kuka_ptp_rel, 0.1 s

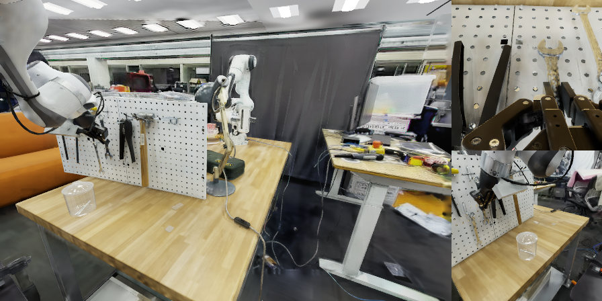R joints 2 23 32 -119 -77 160 81, 567 384 223, 56 15 -81, -27 96 0, 14. Camera 151 -462 459, 83 46 -32, 50 -87 4

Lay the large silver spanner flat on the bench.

PTP_REL {A1 -0.25, A2 -0.76, A3 0.29, A4 -0.58, A5 0.64, A6 0.10, A7 -0.42}
GRIP(0.0)
